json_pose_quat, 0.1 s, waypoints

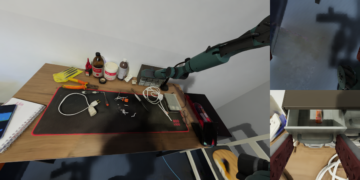R 817 -432 143, 68 -21 -71, -29 -96 0, 42. L 393 407 -329, 29 0 -96, 2 -100 0, 86. Base. Head -28 52. Camera 389 -21 558, 54 -44 -72, -37 -89 27
{"right": {"position": [0.817, -0.432, 0.143], "rotation": [0.057, 0.914, -0.134, 0.378], "gripper": 0.042}, "left": {"position": [0.393, 0.407, -0.329], "rotation": [0.000, 0.989, 0.009, 0.147], "gripper": 0.086}, "base": [0.000, 0.000, 0.000], "head": [-0.488, 0.907]}

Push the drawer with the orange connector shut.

{"right": {"position": [0.831, -0.436, 0.144], "rotation": [0.059, 0.915, -0.135, 0.374]}, "left": {"position": [0.393, 0.407, -0.328], "rotation": [0.000, 0.989, 0.009, 0.148]}, "base": [0.000, 0.000, 0.001], "head": [-0.483, 0.906]}
